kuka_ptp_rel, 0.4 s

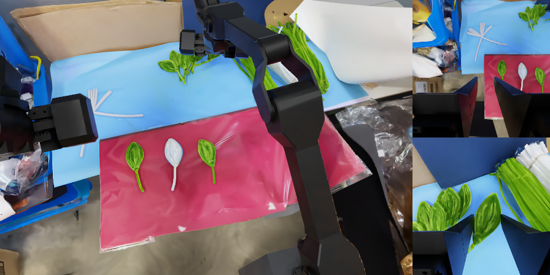R joints 8 146 125 -36 14 20, 618 -157 54, 56 -16 -81, -29 -96 0, 37. L joints -2 69 72 -64 -2 -4, 283 196 244, 49 2 -87, 4 -100 0, 24. Camera 37 5 581, 49 -12 -86, -22 -98 1

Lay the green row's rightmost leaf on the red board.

R: PTP_REL {A1 -0.34, A2 -12.52, A3 -22.40, A4 10.02, A5 -2.97, A6 -5.49}
R: GRIP(32.1)
L: GRIP(24.0)
